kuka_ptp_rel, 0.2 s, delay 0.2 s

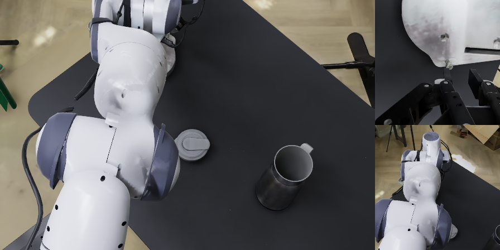R joints 33 68 13 -54 -11 132 33, 629 539 103, 11 15 -98, -17 98 13, 30. Camera 199 -67 1169, 25 29 -92, 76 -65 0

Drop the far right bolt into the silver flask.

PTP_REL {A1 -0.04, A2 -0.17, A3 0.11, A4 -0.14, A5 -0.10, A6 -0.01, A7 -0.10}
GRIP(29.8)
